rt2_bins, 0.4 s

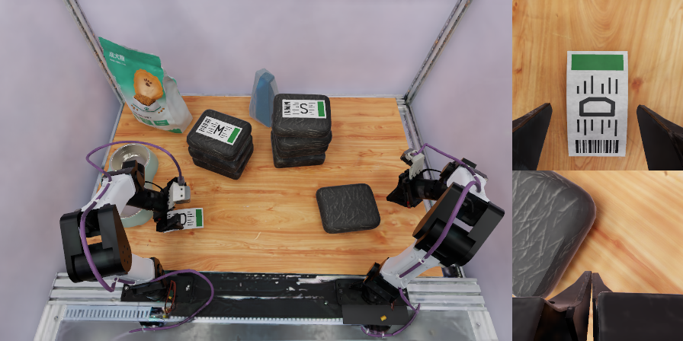R 272 -393 72, 45 59 -67, 59 -76 -27, 0. L 217 259 53, 9 -70 -71, -99 -14 0, 84. Camera -156 6 947, 51 2 -86, 2 -100 -1

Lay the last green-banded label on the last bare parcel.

0 128 128 128 128 128 128 255 127 127 118 128 128 128 1
